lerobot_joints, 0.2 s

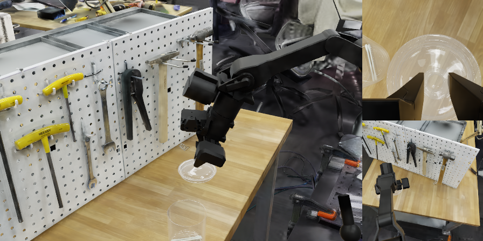R joints 30 121 96 -42 0 0, 429 251 157, 34 20 -92, 50 -86 -1, 17. Camera 13 972 731, 47 -73 -49, -84 -54 0
{"j1.pos": 30.2, "j2.pos": 120.8, "j3.pos": 96.5, "j4.pos": -42.3, "j5.pos": -0.2, "j6.pos": 0.1, "grip.pos": 20}

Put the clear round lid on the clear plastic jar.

{"j1.pos": 34.5, "j2.pos": 125.1, "j3.pos": 104.3, "j4.pos": -45.5, "j5.pos": -0.3, "j6.pos": 0.1, "grip.pos": 0}
